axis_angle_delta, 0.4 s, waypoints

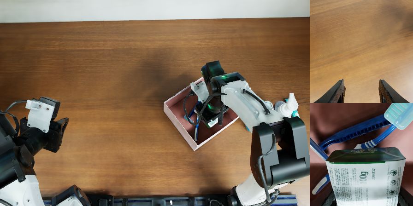R 300 -177 57, 1 3 -100, 56 -83 -1, 53. L 224 272 250, 70 -24 -68, -32 -95 0, 35. Camera -1 7 920, 37 0 -93, -1 -100 -1

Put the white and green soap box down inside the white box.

right position: -0.9 -0.3 -1.1; rotation: -0.26 0.92 -0.30 1.9; gripper: 3.9
left position: 0.0 0.0 0.0; rotation: -0.70 0.27 -0.66 0.1; gripper: 3.5
